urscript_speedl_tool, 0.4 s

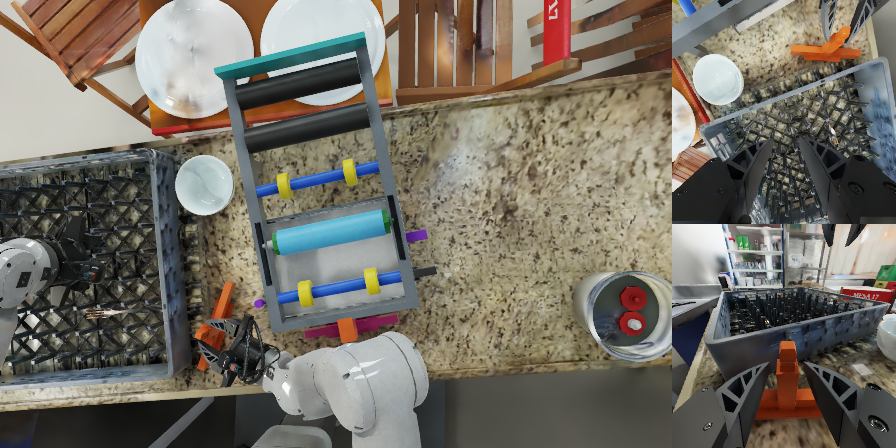R -384 1016 -227, -89 34 30, 32 -1 95, 41. L -531 865 -63, 0 100 -1, -25 -1 -97, 43. Camera 1101, -12 99 0, 99 12 0

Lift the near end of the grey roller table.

speedl(in_tool([0.082, 0.076, -0.158, 0.13, -0.25, -0.11]), a=5) # right
rq_move(136) # right
speedl(in_tool([0.203, 0.053, 0.046, -0.01, 0.04, 0.65]), a=5) # left
rq_move(136) # left
